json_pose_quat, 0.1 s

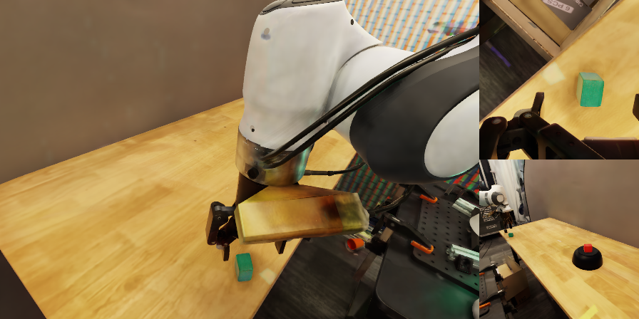R 380 473 60, -2 1 -100, 60 80 0, 83. Camera 262 699 394, 50 -68 -53, -76 -65 11
{"arm": {"position": [0.380, 0.473, 0.060], "rotation": [0.012, -0.316, -0.949, -0.003], "gripper": 0.083}}

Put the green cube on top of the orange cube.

{"arm": {"position": [0.388, 0.475, 0.062], "rotation": [0.000, -0.324, -0.946, 0.003]}}
